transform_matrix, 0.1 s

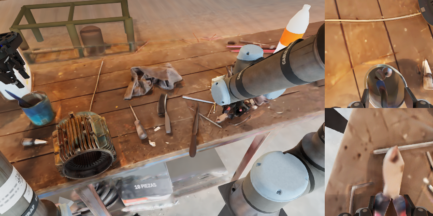R 353 -465 21, 0 0 -100, 92 39 0, 44. L 602 310 206, -5 -21 -98, -97 26 0, 52. Camera -127 -3 715, 64 -21 -74, -30 -95 0
right matrix: -0.389 0.921 -0.005 0.353 0.921 0.389 0.001 -0.465 0.003 -0.004 -1.000 0.021; gripper: 0.044
left matrix: -0.250 -0.967 -0.052 0.602 -0.945 0.255 -0.205 0.310 0.212 -0.002 -0.977 0.206; gripper: 0.052

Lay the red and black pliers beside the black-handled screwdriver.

right matrix: -0.388 0.922 0.000 0.349 0.922 0.388 0.001 -0.453 0.001 0.001 -1.000 0.030; gripper: 0.004
